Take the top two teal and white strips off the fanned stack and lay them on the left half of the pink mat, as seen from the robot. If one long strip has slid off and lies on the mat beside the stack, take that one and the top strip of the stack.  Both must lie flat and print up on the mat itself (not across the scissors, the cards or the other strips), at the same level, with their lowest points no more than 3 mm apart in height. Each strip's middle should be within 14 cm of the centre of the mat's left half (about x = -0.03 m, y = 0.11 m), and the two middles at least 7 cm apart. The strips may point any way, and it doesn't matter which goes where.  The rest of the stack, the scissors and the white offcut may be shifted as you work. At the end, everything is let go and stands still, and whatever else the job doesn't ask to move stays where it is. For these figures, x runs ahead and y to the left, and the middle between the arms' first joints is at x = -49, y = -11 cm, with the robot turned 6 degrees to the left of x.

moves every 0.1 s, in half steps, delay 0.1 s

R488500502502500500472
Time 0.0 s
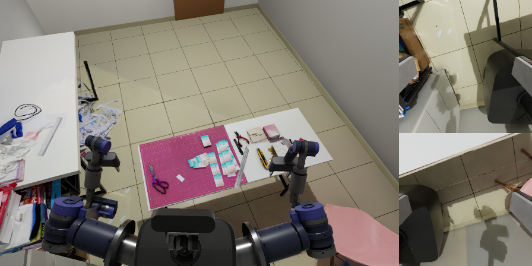C557 R615820386502600498600498497090e621803328 L372818393499600499600501499090e366803336

R471504502502498500472 L505502497
R444504508506496501488 L505502497
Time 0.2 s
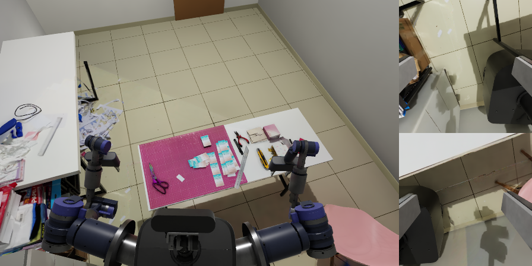C557 R615820386502600499600498496074e621803328 L372818393499600499600501499090e366803336

R421504512510494502500 L502502498
R394506518516490504500 L502502498
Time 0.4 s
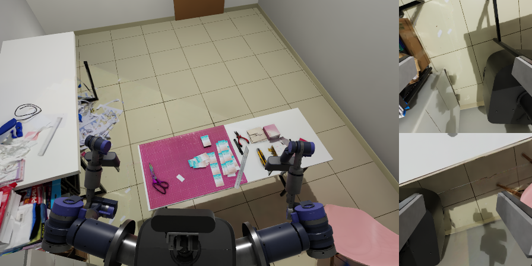C557 R610820387503600501600497497064e617804328 L372818393499600499600501499090e366803336

R377506522521488505500 L503502496
R371506521526486504500e445518473
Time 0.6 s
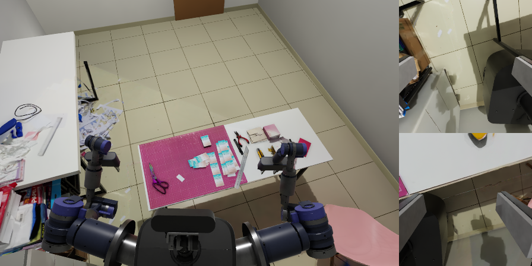C557 R597820391501599510600499501064e610806327 L372818393499600499600501499090e366803336

R371506521526486504500e454516469
R371506521528484504500
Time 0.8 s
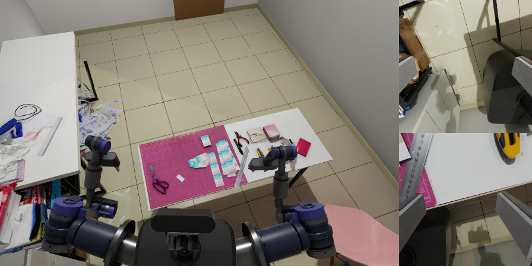C557 R587820393500598518600499504063e605807325 L372818393499600499600501499090e366803336

R369504521528484504500
R370510519526486504500
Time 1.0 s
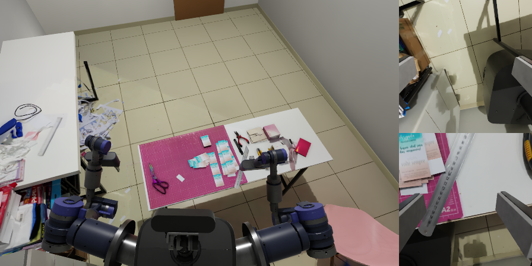C557 R574820396497596528600500510063e600809321 L372818393499600499600501499090e366803336

R371514521526486504500
R378524518522488503500
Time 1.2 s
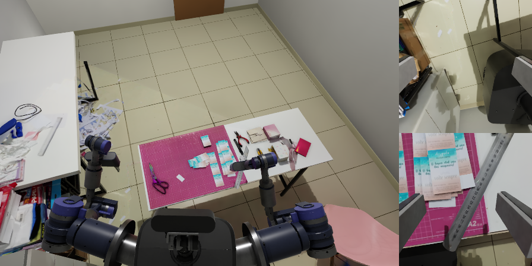C557 R560820399494592538599500515063e595810317 L372818393499600499600501499090e366803336

R384534515516490502500
R405536512508494501500
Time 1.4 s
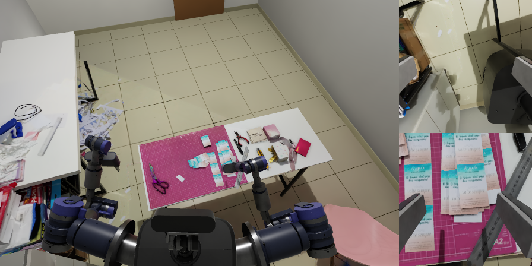C557 R545823403491588547598499520063e590811313 L372818393499600499600501499090e366803336

R424536509504496501500
R449526504
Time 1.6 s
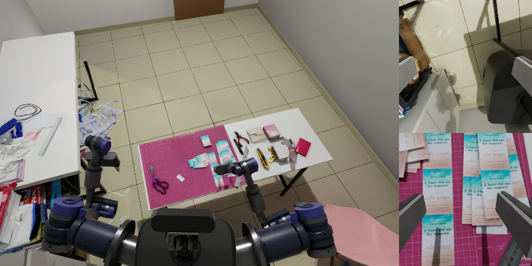C557 R536827404490586550598499521063e587811311 L372818393499600499600501499090e366803336

R468520499
R484512498
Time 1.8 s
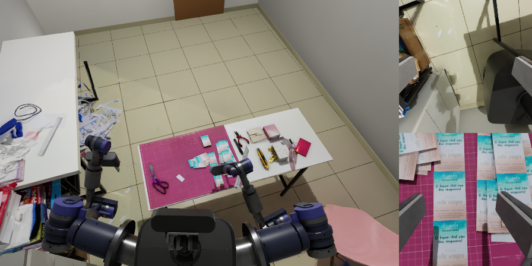C557 R531829405490586550598499522063e585811311 L372818393499600499600501499090e366803336

R494506497
R499504496
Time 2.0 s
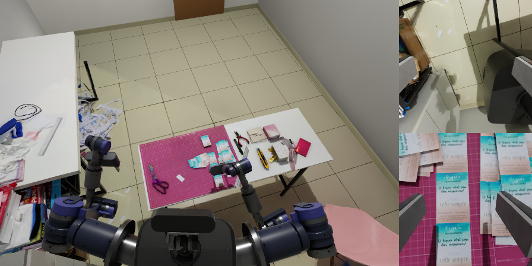C557 R530829405490586550598499522063e584811311 L372818393499600499600501499090e366803336

R499506494
R497506493
R498502498
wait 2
R497510493
R495518491
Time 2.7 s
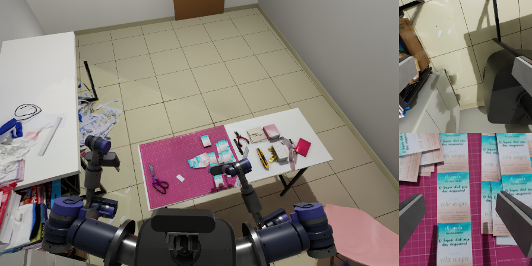C557 R530829405489586550598499522063e584811311 L372818393499600499600501499090e366803336

R492536487
R489548482500500498500
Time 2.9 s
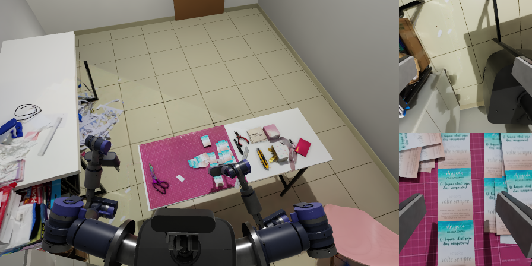C557 R529832404489586550598499522063e585811308 L372818393499600499600501499090e366803336

R491546482
R494540489
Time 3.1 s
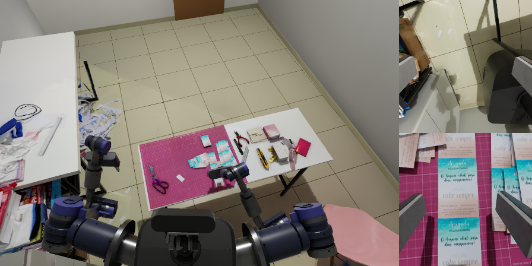C557 R528836402490586550598499522063e585812306 L372818393499600499600501499090e366803336

R499528496
R500518498
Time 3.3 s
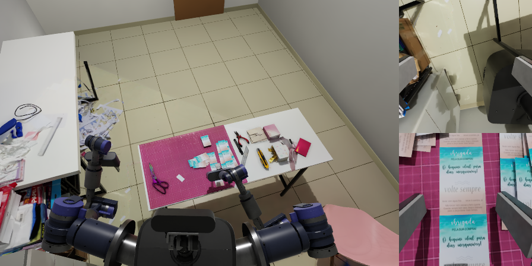C557 R527841401490586550598499522063e586813303 L372818393499600499600501499090e366803336

R498508498
hold
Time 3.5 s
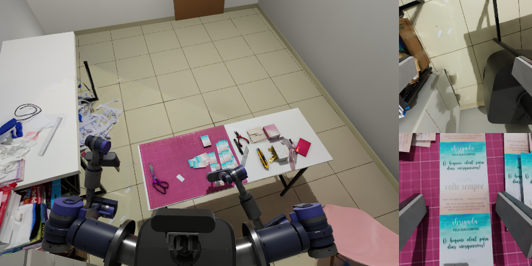C557 R527842401490586550597499522063e586813303 L372818393499600499600501499090e366803336

hold
hold
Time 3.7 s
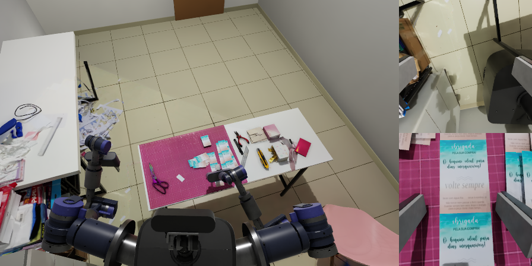C557 R527842401490586550597499522063e586813302 L372818393499600499600501499090e366803336

R502502500
R504502503
R504502503500498500500
R504504501
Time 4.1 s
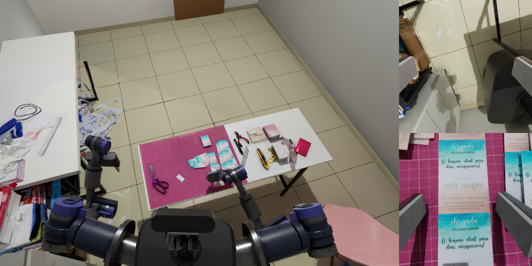C557 R527843401490586550597499522063e587813302 L372818393499600499600501499090e366803336

R502504500
R500504500
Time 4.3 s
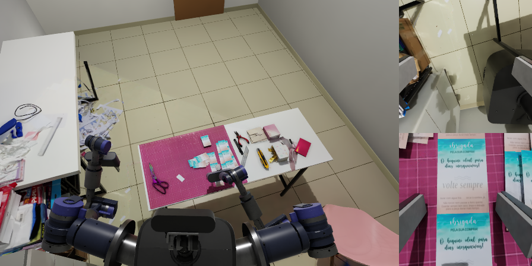C557 R527843401490586550597499523063e587813302 L372818393499600499600501499090e366803336

R500506500
R500506500
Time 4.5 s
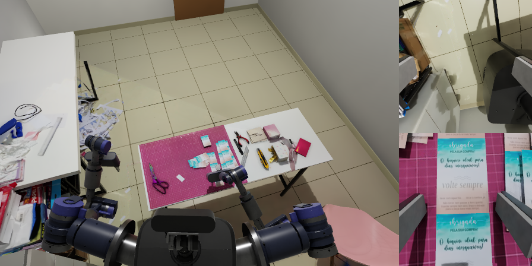C557 R527843401489586550597499523063e587813302 L372818393499600499600501499090e366803336

R500500500
hold
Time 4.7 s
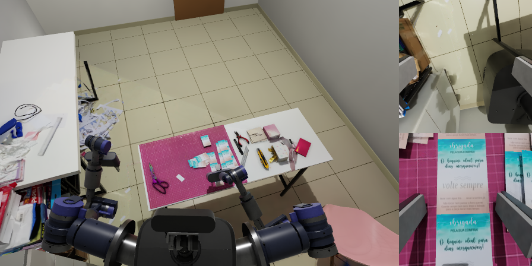C557 R527843401489586551597499523063e587813302 L372818393499600499600501499090e366803336

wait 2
R500502500500500500495
R500504500500500500495
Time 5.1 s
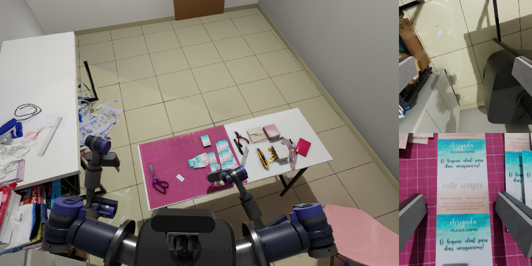C557 R527843401489586550597499523062e587813302 L372818393499600499600501499090e366803336

R500502500500500500495
R500500500500500500495
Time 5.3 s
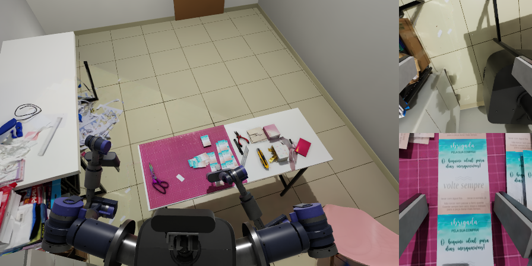C557 R527843401489586551597499523059e587813302 L372818393499600499600501499090e366803336

R502502500500500500495
R502502498500500500495
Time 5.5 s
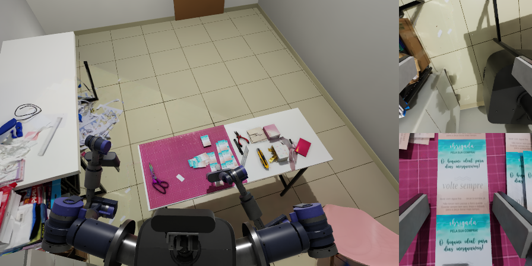C557 R527843401489586551597499523057e587813302 L372818393499600499600501499090e366803336

R500502498500500500495
R500500500500500500495
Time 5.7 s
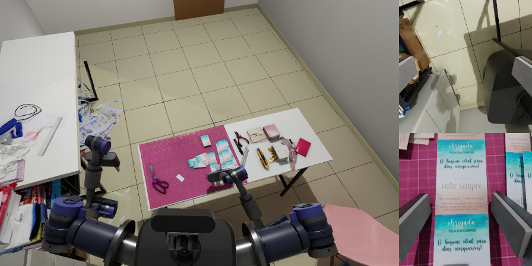C557 R527843401489585551597499523054e587813302 L372818393499600499600501499090e366803336

R500502500500500500495
R500502500500500500495
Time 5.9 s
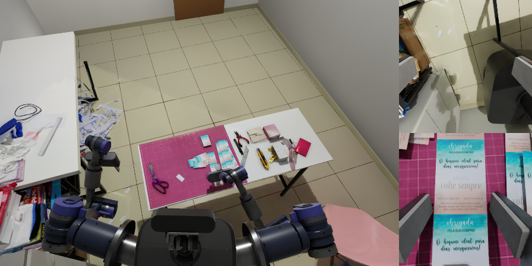C557 R527843401489585551597499523052e587813302 L372818393499600499600501499090e366803336

R500500500500500500495
R500502500500500500495
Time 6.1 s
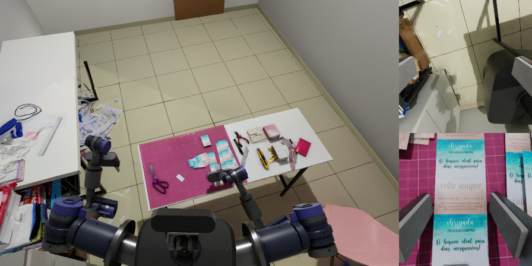C557 R527843401489585551597499523051e587813302 L372818393499600499600501499090e366803336

R503498494500500500508
R504494488
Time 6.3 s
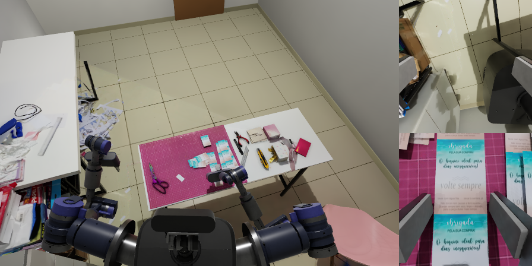C557 R527843401489585551597499523051e587813302 L372818393499600499600501499090e366803336

R509498469
R513500453
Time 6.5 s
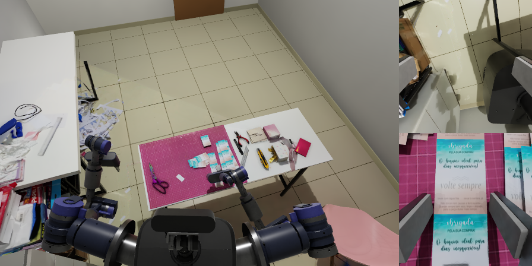C557 R528843399489586551597499523051e588813300 L372818393499600499600501499090e366803336

R519502440
R522500435
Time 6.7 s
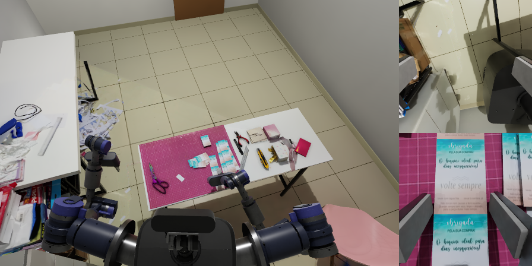C557 R529843394489586551597499523051e590814296 L372818393499600499600501499090e366803336

R519500442
R515500454
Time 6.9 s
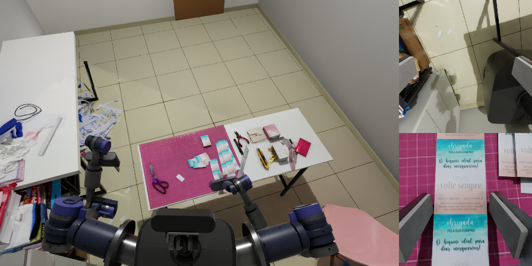C557 R531843387489586550597499523051e593814290 L372818393499600499600501499090e366803336

R508488473
R504476488
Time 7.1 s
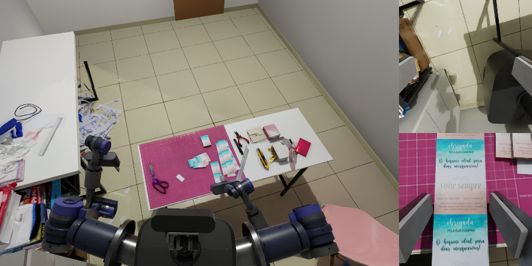C557 R532843384489586551597499523051e594814287 L372818393499600499600501499090e366803336

R490450502
R479432507
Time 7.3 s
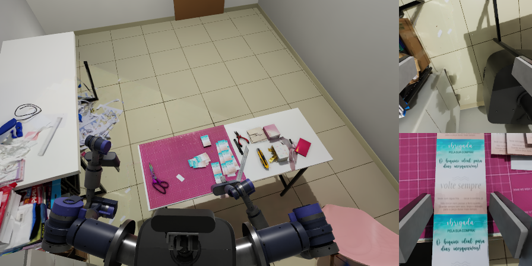C557 R533840382490586550597498523051e594814288 L372818393499600499600501499090e366803336

R441440529500496500500
R411458551500492500500
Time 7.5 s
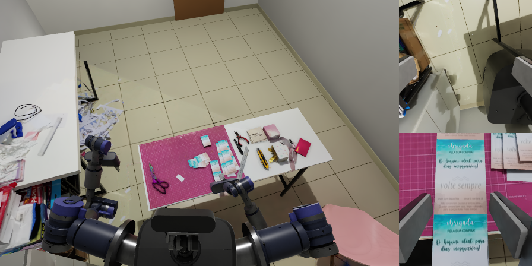C557 R530833383490586550597498523051e588814293 L372818393499600499600501499090e366803336

R395476563500488502500
R393490567500486502500
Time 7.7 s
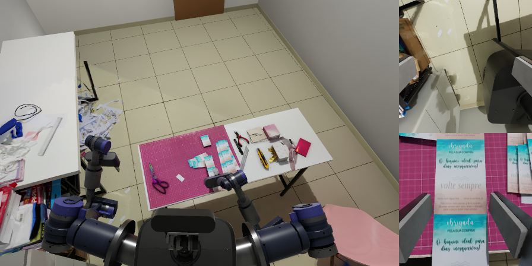C557 R523830388489586550597498525051e582813299 L372818393499600499600501499090e366803336

R391496566500484500500e452470588
R391496566500484500500e458466591
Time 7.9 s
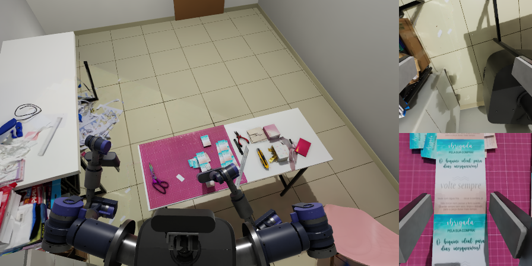C557 R509829396485586548595499531051e574809309 L372818393499600499600501499090e366803336

R394494569502484500500
R392494569502484502500
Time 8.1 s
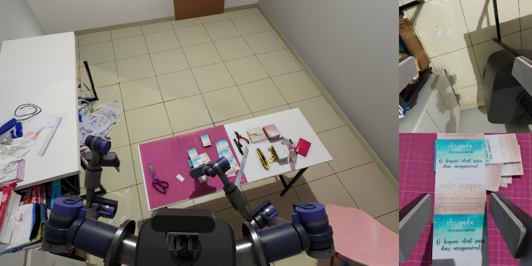C557 R498829403483587547593498537051e569805318 L372818393499600499600501499090e366803336

R391496566500484502500
R393496567500486500500e455438586
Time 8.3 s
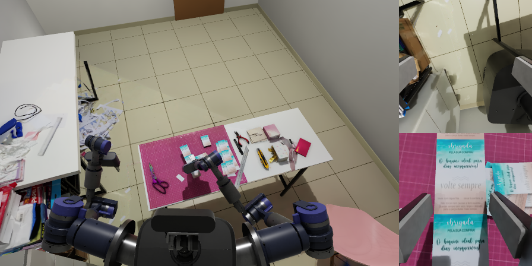C557 R487829410480586546591499542051e563800325 L372818393499600499600501499090e366803336

R397504563500488500500e459436583
R408510563500490500500
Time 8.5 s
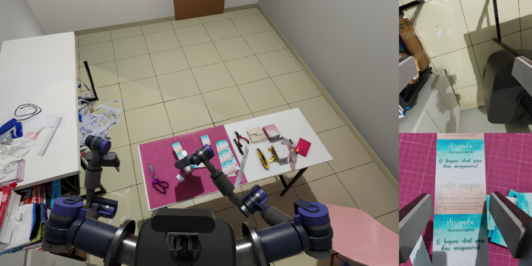C557 R475830417477587545588499547051e558794333 L372818393499600499600501499090e366803336

R433528542
R454542525
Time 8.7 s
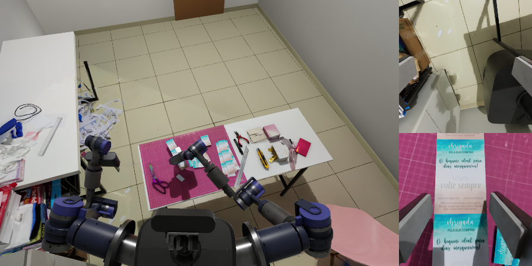C557 R467831423476586544587499549051e553788339 L372818393499600499600501499090e366803336

R478542511e500490516
R491530503e512498516
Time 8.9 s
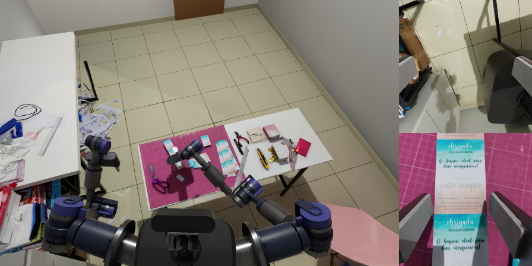C557 R463837425475587543587500550051e551786340 L372818393499600499600501499090e366803336

R500512502
R502504500
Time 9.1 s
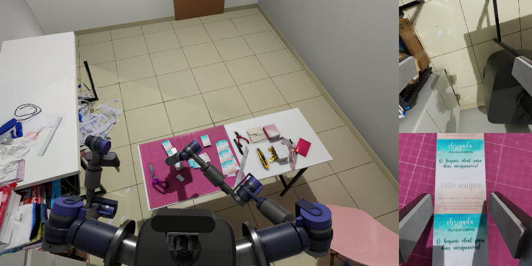C557 R462839425475587543587500550051e552785341 L372818393499600499600501499090e366803336

hold
hold
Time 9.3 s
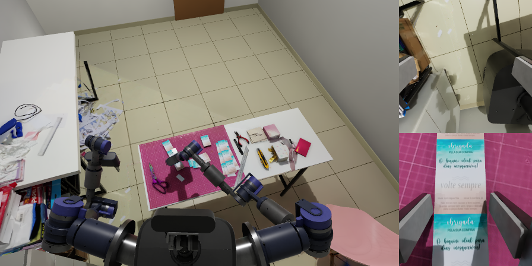C557 R462839425475587543587499550051e552786342 L372818393499600499600501499090e366803336

hold
R500506502
R500512500
R500514500
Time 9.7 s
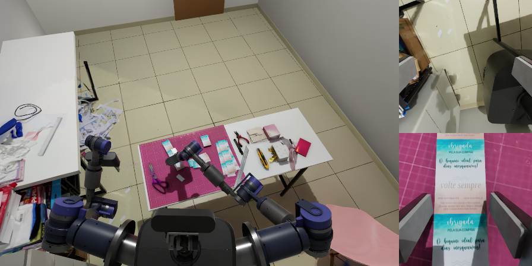C557 R462839425475586544587500550051e552786341 L372818393499600499600501499090e366803336

R500514500
R500510500500500500514e512500512
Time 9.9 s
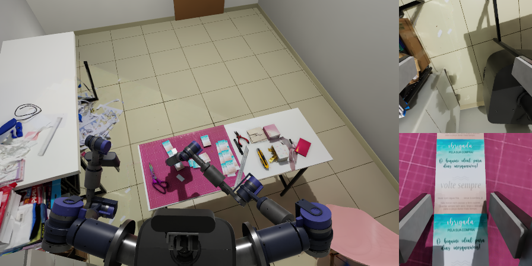C557 R462840425475586544587500550051e552786341 L372818393499600499600501499090e366803336

R500506500500500500509e514498514
R504504503
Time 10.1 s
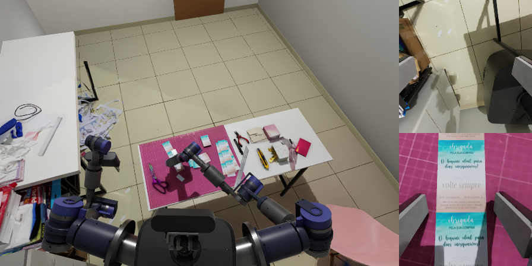C557 R462842425475587543587500550061e553786342 L372818393499600499600501499090e366803336

hold
hold
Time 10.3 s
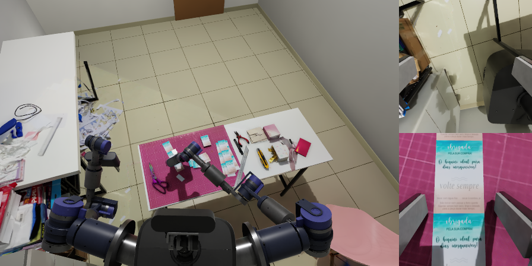C557 R462842425475587544587499550061e554786343 L372818393499600499600501499090e366803336

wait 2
R500486500
R500472500
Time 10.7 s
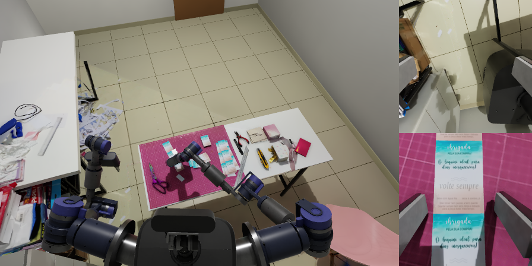C557 R462842425475587544587499550061e554786343 L372818393499600499600501499090e366803336

R516452500
R533436499
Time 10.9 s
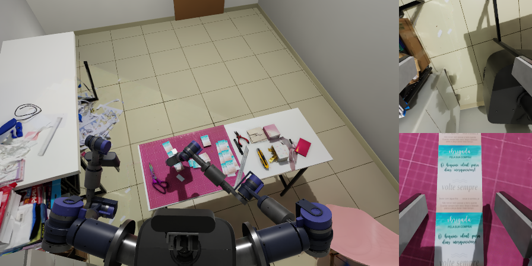C557 R462838425475587544586499550061e554785344 L372818393499600499600501499090e366803336

R573450501500504500500
R607470500500508500500e582538508
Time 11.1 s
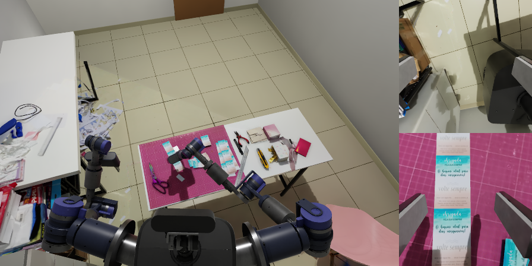C557 R467831425475586544587500550061e558787345 L372818393499600499600501499090e366803336

R626490499500512500500e595544498
R628500499500512502500
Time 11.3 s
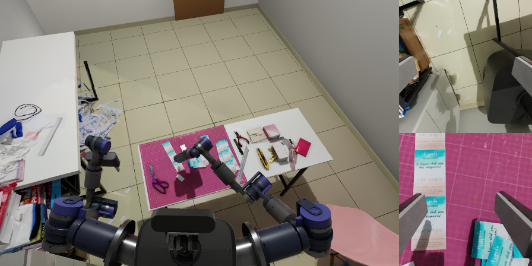C557 R479829425477586545588500547061e566791345 L372818393499600499600501499090e366803336

R630506499500512502500
R630504499500514500500
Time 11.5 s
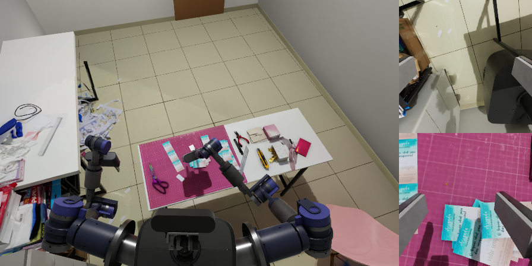C557 R488829424477586546590500544061e573794344 L372818393499600499600501499090e366803336

R630502497500516500500
R630502499500514502500
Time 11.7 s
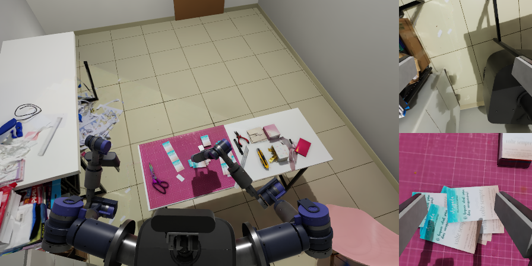C557 R502829424479586547592501540061e583798342 L372818393499600499600501499090e366803336

R630504499498514502500
R628504497498512500500e574520465
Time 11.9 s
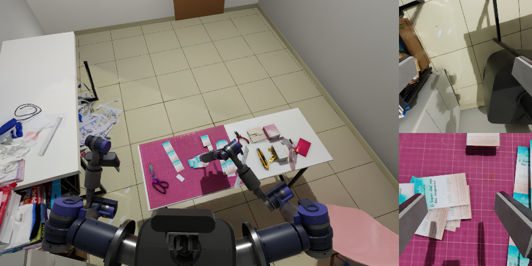C557 R515829424481586548594502535061e592801340 L372818393499600499600501499090e366803336

R622512498500510500500e573520460
R614520497500510500500
